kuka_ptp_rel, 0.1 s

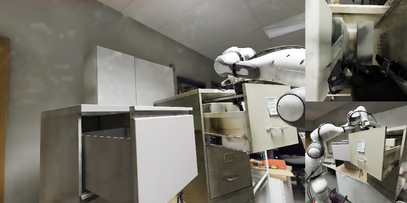R joints -10 -3 -30 -65 -19 69 -117, 300 -389 620, -12 -26 -96, -93 37 1, 82. Camera 70 536 620, 73 -68 10, -68 -73 -5

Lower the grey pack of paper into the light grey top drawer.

PTP_REL {A1 -0.16, A2 -0.98, A3 0.03, A4 -2.09, A5 0.00, A6 1.27, A7 0.13}
GRIP(82.4)
